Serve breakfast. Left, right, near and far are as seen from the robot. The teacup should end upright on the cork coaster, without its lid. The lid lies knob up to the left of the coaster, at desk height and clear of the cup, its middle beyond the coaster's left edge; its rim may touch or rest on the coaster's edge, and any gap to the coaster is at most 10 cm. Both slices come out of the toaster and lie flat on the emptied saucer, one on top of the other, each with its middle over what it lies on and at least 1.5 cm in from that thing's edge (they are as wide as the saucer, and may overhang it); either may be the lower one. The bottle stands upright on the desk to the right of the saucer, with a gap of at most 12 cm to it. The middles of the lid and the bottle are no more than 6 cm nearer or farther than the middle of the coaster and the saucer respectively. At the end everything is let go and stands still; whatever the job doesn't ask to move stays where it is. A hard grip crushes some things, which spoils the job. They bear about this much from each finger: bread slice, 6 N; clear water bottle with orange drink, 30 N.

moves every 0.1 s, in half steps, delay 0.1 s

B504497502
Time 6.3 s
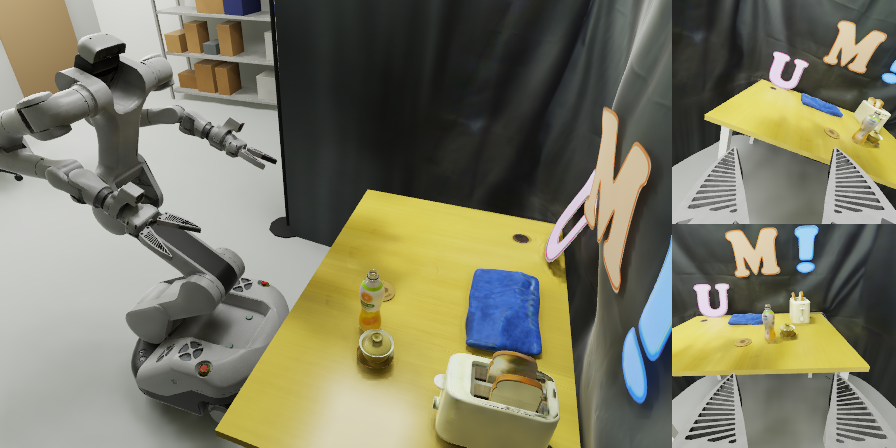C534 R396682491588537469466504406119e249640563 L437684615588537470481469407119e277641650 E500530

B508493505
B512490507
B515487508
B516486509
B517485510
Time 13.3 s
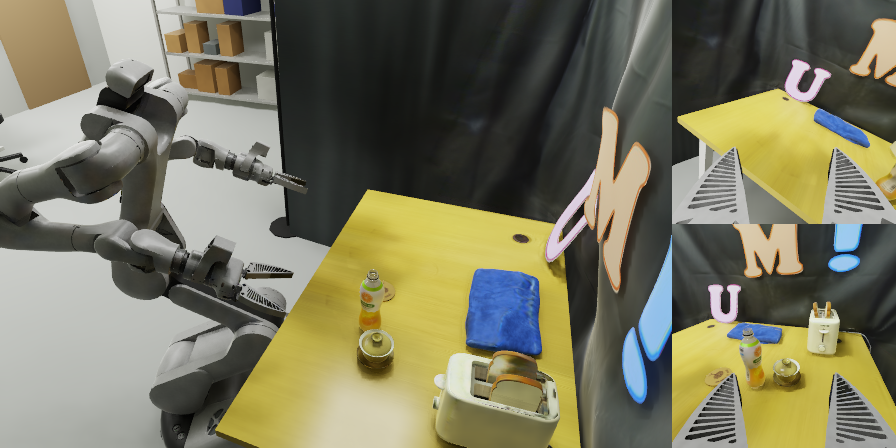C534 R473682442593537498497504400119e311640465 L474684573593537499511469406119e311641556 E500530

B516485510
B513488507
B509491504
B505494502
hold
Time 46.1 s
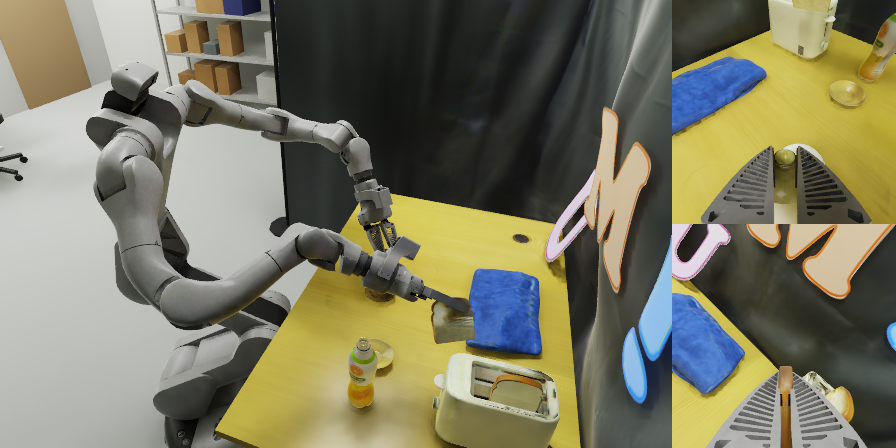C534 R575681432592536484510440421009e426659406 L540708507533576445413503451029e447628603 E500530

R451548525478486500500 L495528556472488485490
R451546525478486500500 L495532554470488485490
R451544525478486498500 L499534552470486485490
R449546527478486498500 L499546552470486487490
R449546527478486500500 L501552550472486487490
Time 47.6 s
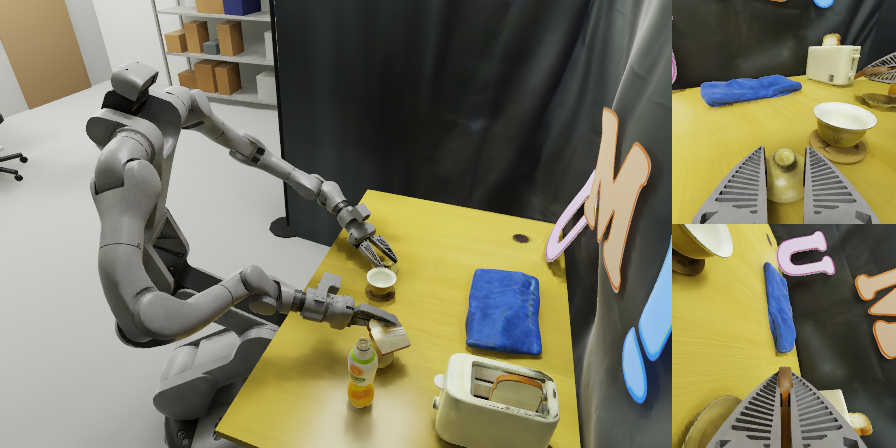C534 R539714452596528500527408473009e404660396 L543732530560537429423500436053e422653609 E500530

R490536506494496498500 L502474506
R488540510496496500500 L502472510e482494516
R494526508 L498476512e482494516
R496516508 L492484504
R498510508 L496484506
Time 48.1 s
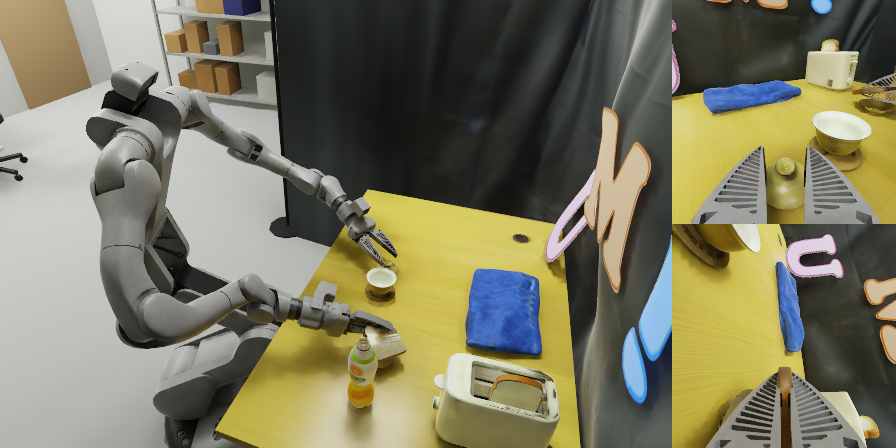C534 R537721452596528501527406478009e403662397 L542726531560536428423500436054e420651612 E500530

R496510506 L502482508
R496508506 L502486506
R498508506 L502488506
R498508506 L502488504
R498506506 L502488504
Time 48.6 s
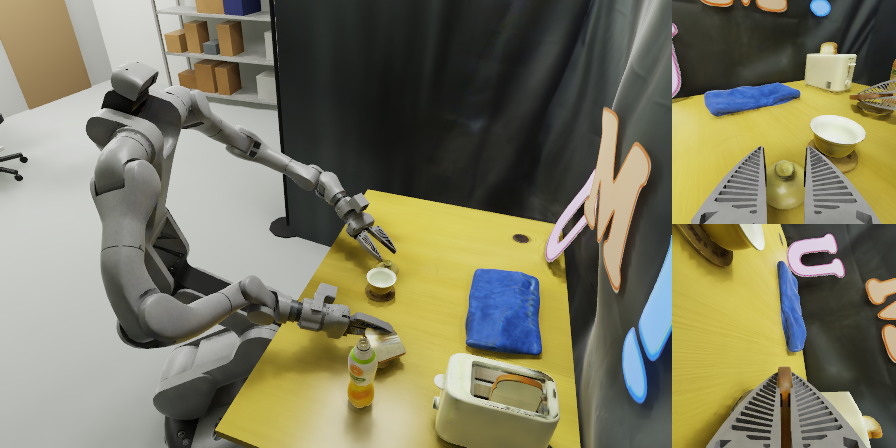C534 R537723452596528501527406478009e403662398 L541723532560537428423501436054e418650614 E500530

R498506508 L502488504
R496506508 L502492504
R496504506 L504496502
R498502506 L506496502
R498502506 L506496502
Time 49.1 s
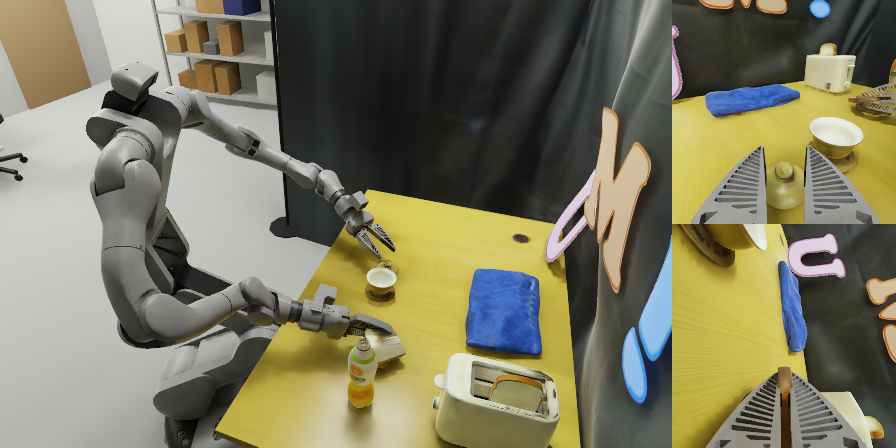C534 R537724452596528501527406478009e403663399 L541722532560537429423501436054e417649615 E500530

R498502506 L506496502
R498502506 L506496502
R498500504
hold
hold
hold
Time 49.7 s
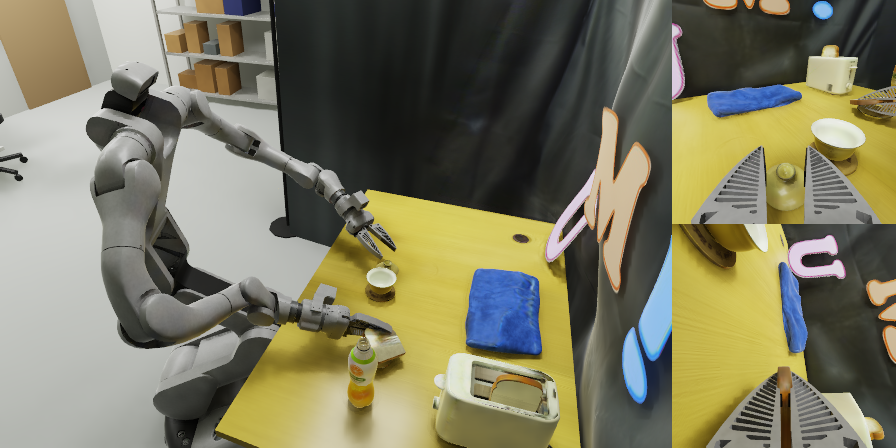C534 R537724453596528501527406478009e403663399 L541722533560536429424499435054e417648615 E500530

hold
R498500500500500500514
R496500500500500500514
R486500500500500500518
R478498498500500500512
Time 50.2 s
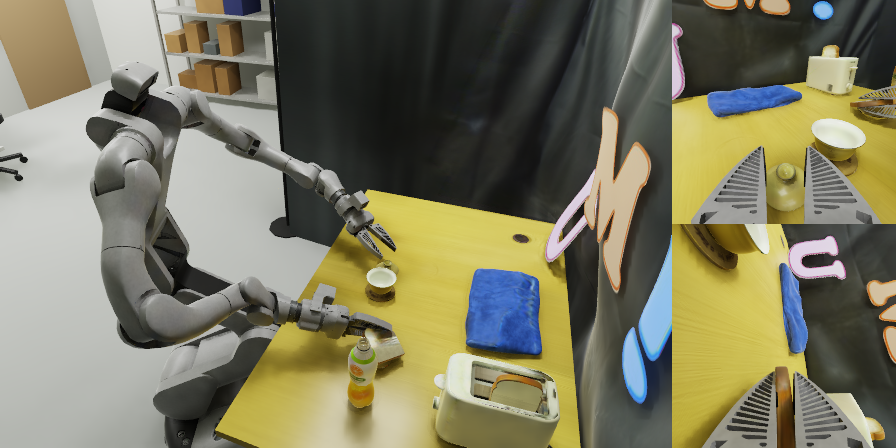C534 R536724454596528502527406478024e402663398 L542722533560536429424499435054e417648615 E500530

R466500495500500500507
R460502493
R448502491
R440502491
R436502491
